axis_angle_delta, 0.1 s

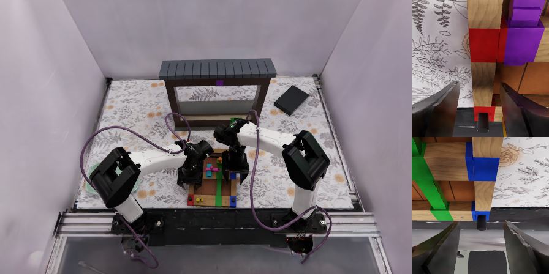R 152 -66 65, -25 3 -97, -5 -100 -2, 47. L 146 106 27, 6 1 -100, -6 -100 -2, 45. Camera -179 23 949, 51 2 -86, 0 -100 -2

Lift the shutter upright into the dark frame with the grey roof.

right position: 0.0 0.0 0.0; gripper: 4.7
left position: 0.4 -0.3 -0.3; rotation: -0.65 -0.69 0.31 1.0; gripper: 4.5
